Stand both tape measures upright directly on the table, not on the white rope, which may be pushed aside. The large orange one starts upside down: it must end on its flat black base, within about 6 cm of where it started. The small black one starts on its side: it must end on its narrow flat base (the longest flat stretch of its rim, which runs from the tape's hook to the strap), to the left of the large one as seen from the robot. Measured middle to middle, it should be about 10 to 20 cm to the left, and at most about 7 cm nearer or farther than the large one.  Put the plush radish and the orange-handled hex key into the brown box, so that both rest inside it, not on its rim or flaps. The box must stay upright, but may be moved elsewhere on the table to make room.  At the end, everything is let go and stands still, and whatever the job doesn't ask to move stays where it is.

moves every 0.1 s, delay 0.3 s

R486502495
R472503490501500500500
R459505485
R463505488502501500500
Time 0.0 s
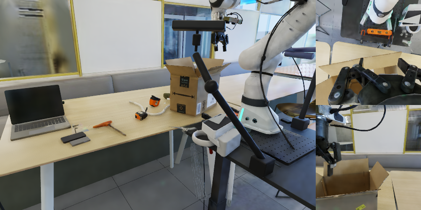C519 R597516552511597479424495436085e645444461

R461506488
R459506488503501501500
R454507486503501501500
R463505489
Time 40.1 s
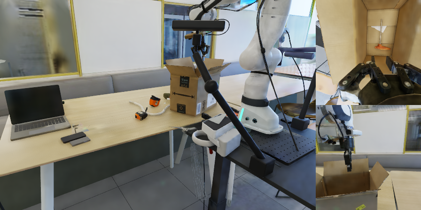C519 R575528598514598489423518562032e621437502

R465498538497502490508
R464494537497502491508
R460488537498503492506
R466492533499503493500
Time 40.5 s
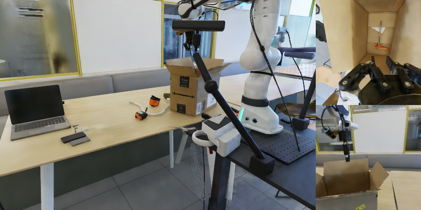C519 R565523604523596483424529559034e611441514

R461499531500502491500
R459505528500502489500
R457508527501501488500
R461511526502501489500
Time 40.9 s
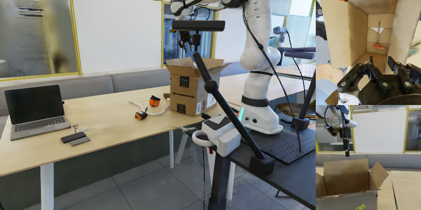C519 R556518610528594479426535557040e602448524

R467516524503501490500
R473520521504502490500
R478520519505502491500
R481520516505501492500
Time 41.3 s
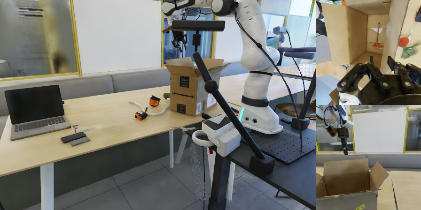C519 R547517612535591478428542555040e593456532

R484518514505501493500
R486516513504501493500
R487515512504502493500
R486516512504502493500
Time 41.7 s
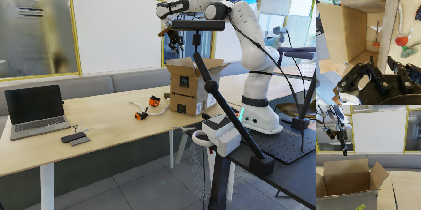C519 R542521614541589479430545555040e587463536

R486517512505501494500
R488516512505501495500
R491514511505502496500
R494511510504502496500
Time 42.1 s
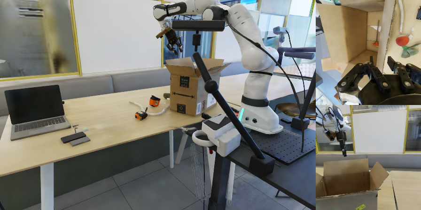C519 R540522614544587479431548554040e584467538

R495510510504502497500
R495510510504502497500
R495511510504502497500
R496511509504501497500
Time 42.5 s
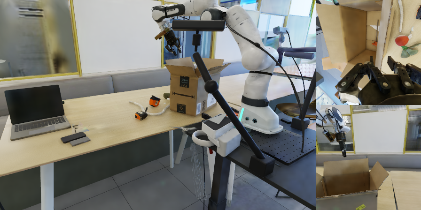C519 R539523615545587479432548555040e582469539

R496509506503501498500
R497505504
R498500503
R500498503
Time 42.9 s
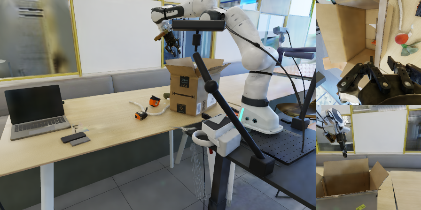C519 R539525616547586481434549557040e581471540

R500497502
hold
hold
hold
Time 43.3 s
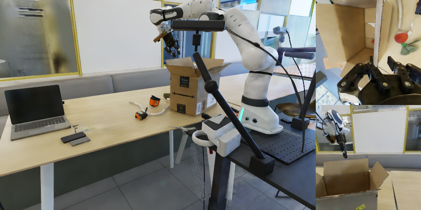C519 R538526617547586482434548558040e580472540

hold
R508513497
R516526494
R518526492
R523527487
R524526484
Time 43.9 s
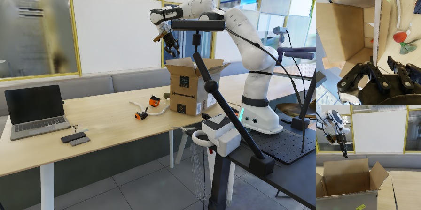C519 R538528618546587483433547558040e581471539

R521521484
R519516484
R514508486499500500461
R510502488500500500461
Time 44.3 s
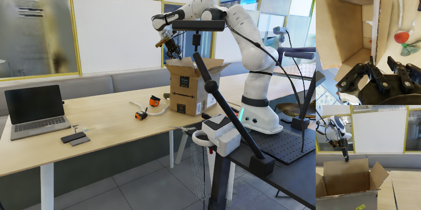C519 R542537618547587482433548557040e584467538

R507499491500500500463
R506498492500501500472
R505498493500501500481
R504499494500501500490
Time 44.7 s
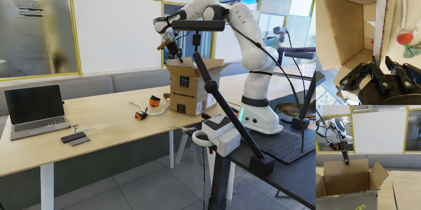C519 R545539616547586482433548557020e585464536

R503501495
R503501495
R502501496
R502501497
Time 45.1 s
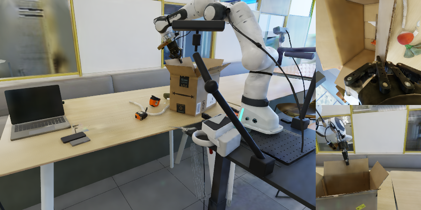C519 R545539615547587482433548557004e586462535

R500501498
hold
hold
R509498500500493500497
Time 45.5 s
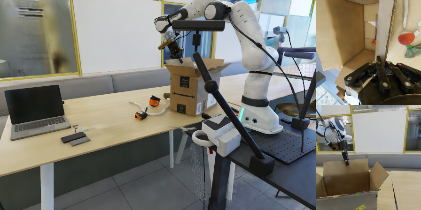C519 R546539614547586482434548557004e587461534

R518496500500487500497
R527496500500481500497
R534495501500478500497
R536494501499476500497
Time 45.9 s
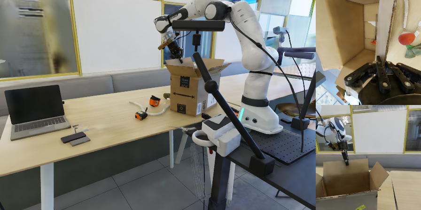C519 R547539614547586483432548556004e588460533

R537494501499475501497
R534494500499475501497
R531493499500475501497
R526493498500475501497
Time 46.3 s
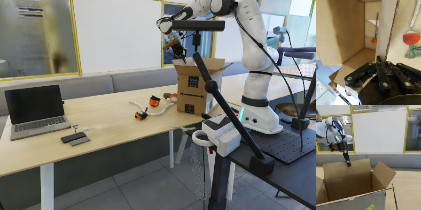C519 R555539614551586493423549541004e594453527

R522494499500475501497
R515493500500481501497
R512494501500481501496
R510494502500480501496
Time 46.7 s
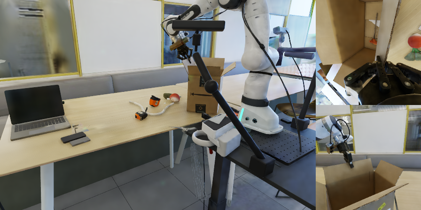C519 R563539613551586504416549523004e601446520

R508494505500483500496
R506495504500482501496
R505496504500480501496
R505496504500477501496
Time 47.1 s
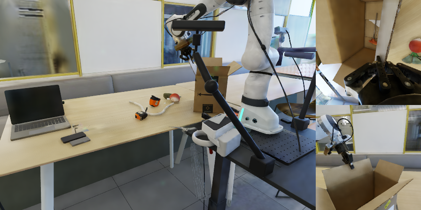C519 R566539610549586512413549510004e606442514

R505497503500475501496
R503497504500481501496
R501497505499487501496
R500497507499492500496
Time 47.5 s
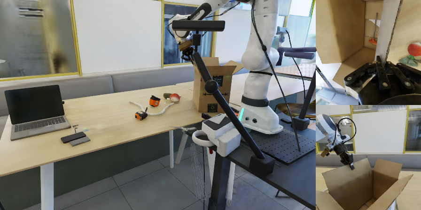C519 R568539609547586520413549494005e610440510

R499497509499495500496
R498497509499496500496
R498497510499496500496
R497497509500497500496
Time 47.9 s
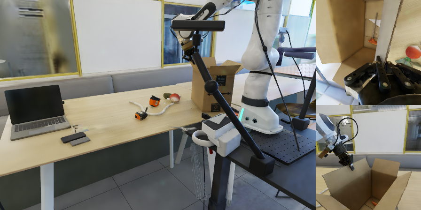C519 R569539608545586524413548488005e613439506

R496498508
R496498507
R497498505
R498498505
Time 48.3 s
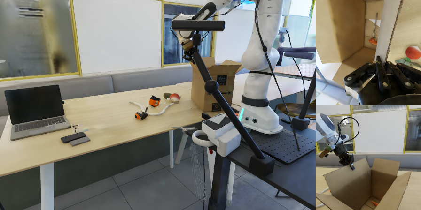C519 R569538609544586525414548484005e613439506

R499498505
R499498504
R500498503500501500538
R501498501500500500538
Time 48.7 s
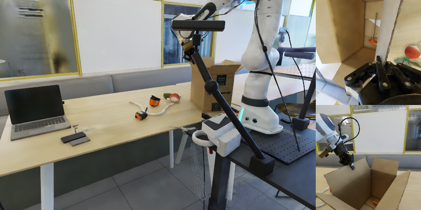C519 R568538610543587525414548484005e613439507

R501498500500500500537
R502500498500501500528
R503501497499501499520
R503501497499501499512
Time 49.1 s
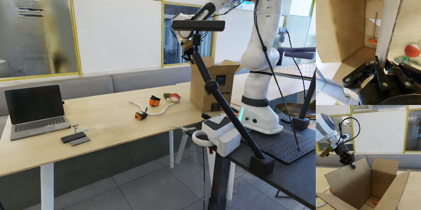C519 R567538611543587526414548484023e612439507

R503501497
R502501497
R502501497
R501501497
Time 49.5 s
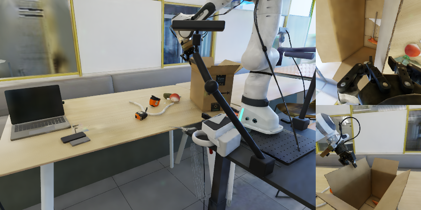C519 R568538611543587525414548484043e612439507

R500500498
hold
hold
hold
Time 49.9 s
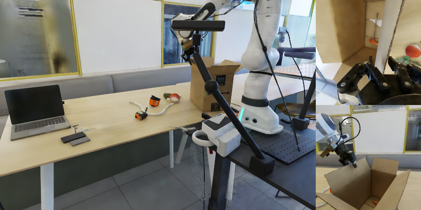C519 R568538611544586525414548484043e612439507

R490484494
R482467489
R469457489499497500500
R459454490498494500500
R453464496496490499500
R451477503494488497500
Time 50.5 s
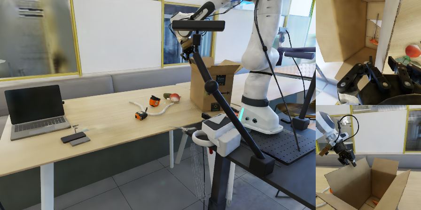C519 R565532610545586525415550484043e612439507

R450488509493486496500
R462498511494490497500
R460501513494489496500
R458501514493488496500
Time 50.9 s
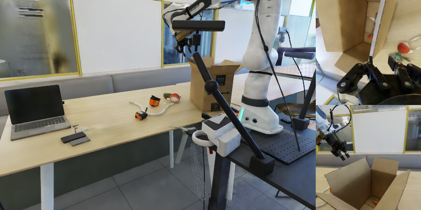C519 R552522608544585528418551473043e608440508

R454498514493487496500
R452506515491484495508
R453515517490483494508
R464516515491487495506
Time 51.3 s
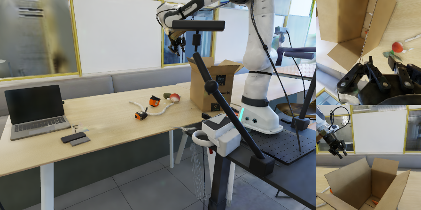C519 R541522611544585529425553461043e601444513

R473526516491488496517
R480534516490488496517
R485536515490488496517
R486541516490488497526
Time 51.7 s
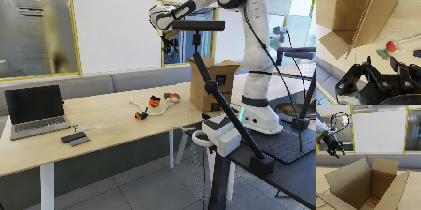C519 R531527614545585529435553446051e593449519

R485544517490488498518
R484546519490487499516
R485534516493490501509
R483534518493490501500
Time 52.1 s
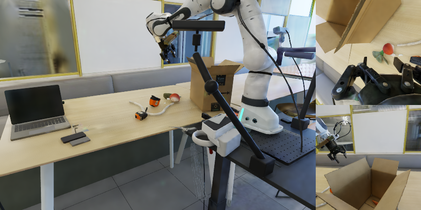C519 R529538617548584525446551433076e588455525

R481535519493488501500
R479540521492486500500
R482532518494490501500
R480535521494489501500
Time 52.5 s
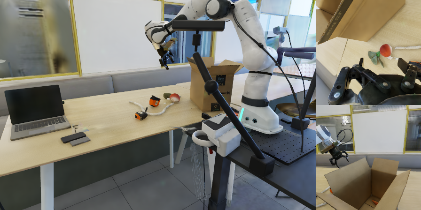C519 R527549620548584523455547424085e583461530

R477536523494488500500
R475539526494486500500
R478531523496489501500
R478534525496488500500
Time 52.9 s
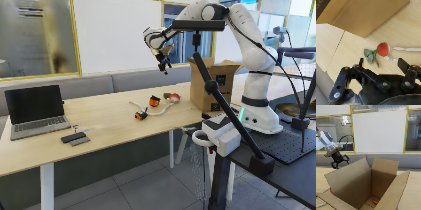C519 R523559623548585522464542417085e579468534

R477535526495487500500
R475539528494486500500
R479532524495489500500
R480534525495489500500
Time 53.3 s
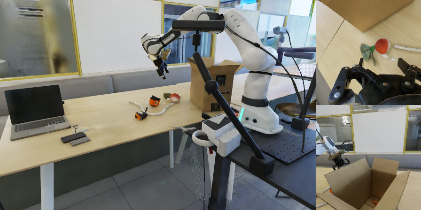C519 R519569627548585522475537411085e575477539

R480536526495488499500
R480536526494488499500
R484530522495491499500
R491527519497494500500
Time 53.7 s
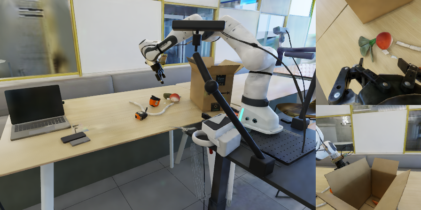C519 R514579631547585522487532406085e571489542

R497523517499496500500
R500519515
R502515514
R502512513
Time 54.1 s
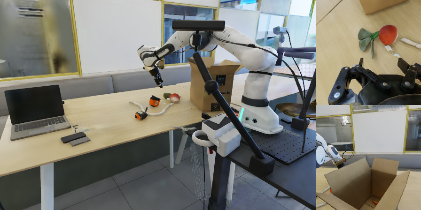C519 R512589635547585522495527404085e568500545

R502510513501498502500
R501509512
R500509512501498502500
R499510512501498502500
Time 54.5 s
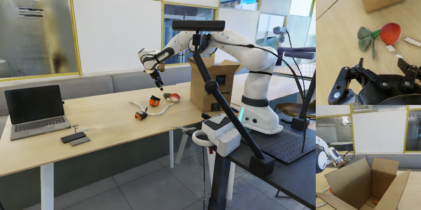C519 R513593636548585521496526404085e568504546

R498511512501498503500
R497508512501498503500
R497506512501498503500
R496503511502498503500
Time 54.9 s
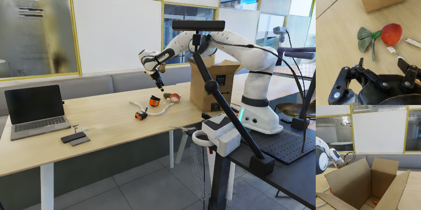C519 R515595637549585521496526403085e568506546

R495502511502498503500
R495502510502498503500
R495502510502498503500
R496502508501498503500
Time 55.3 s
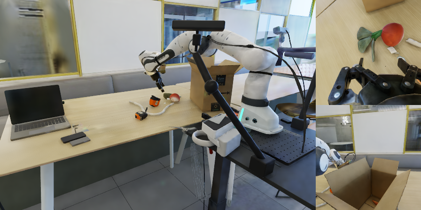C519 R515596637549585520496525403085e569507547

R498502505
R499502502
hold
hold
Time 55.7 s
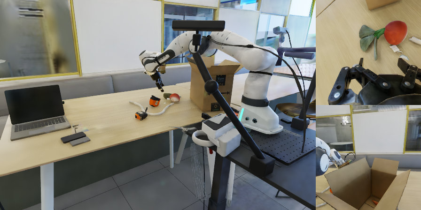C519 R514597640546586523497527404085e569507547

hold
hold
hold
hold
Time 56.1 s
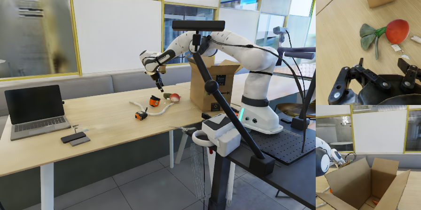C519 R514597640546586523497527404085e569507547

hold
R507513502500500499492
R513526505500499499492
R514529506500499500493
R519535509501499500492
R522537511501500500492
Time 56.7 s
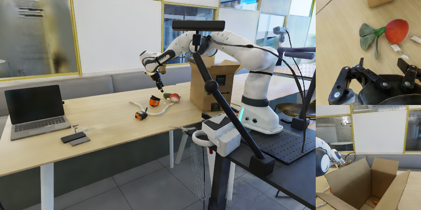C519 R514599640546586523498526404076e570507548

R519530510501501499485
R516524508501501499491
R508513506502501500484
R503504504502501500491
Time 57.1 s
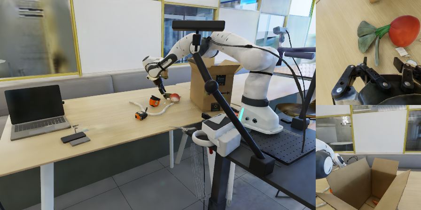C519 R520610642545586523500525403067e571510550

R501499502502501500493
R501497502
R501497502
R501497502
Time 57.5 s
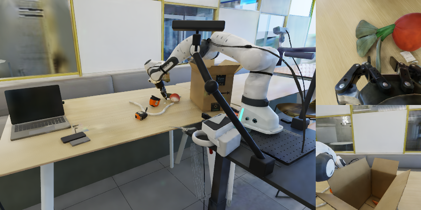C519 R522614643545586523500525403051e572512551

R502497501
R501497501
R500497500
R500498499
R500498499500500500460
R500498499500500500460
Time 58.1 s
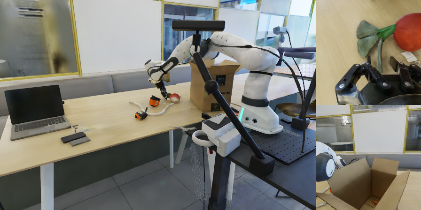C519 R522614644546586524499527404051e572512551

R500498499500500500460
R501499499499500500461
R501500498499500500470
R501501498499500500478
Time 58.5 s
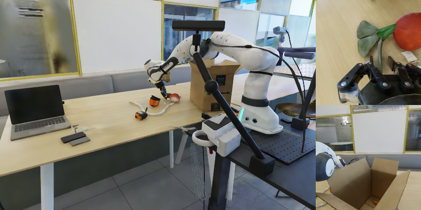C519 R522614644546586524499527404031e572511550

R501501498499500500487
R501501499499500500494
R500500499499500500495
hold
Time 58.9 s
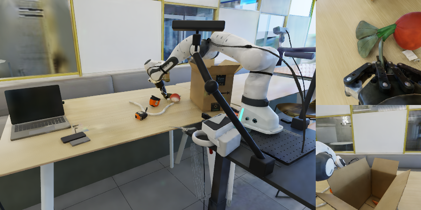C519 R522614644546586524499527404006e572511550

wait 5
R499479499
R499458498500501500497
R498437494500506502497
R498424488501511503497
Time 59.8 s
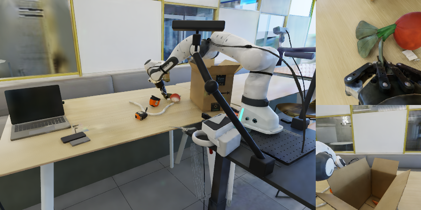C519 R522613644546586524499527404004e572509550

R497419481502517505497
R496419476503522507497
R495422474503525507497
R495424473503526508497
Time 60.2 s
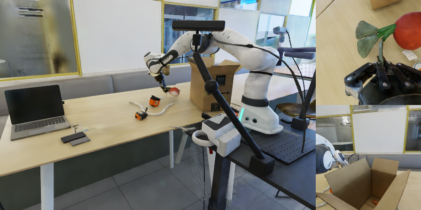C519 R520594644544587522491529405004e573500549

R495425475504526508497
R494426476504526508497
R494425476504526507497
R493425477504526507497
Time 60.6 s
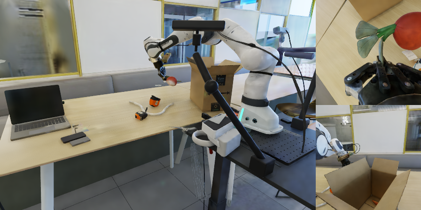C519 R518570638541590515466530411004e575487546

R494448484503519505497
R495471491502512503497
R497493497501507501497
R498504499501505500497
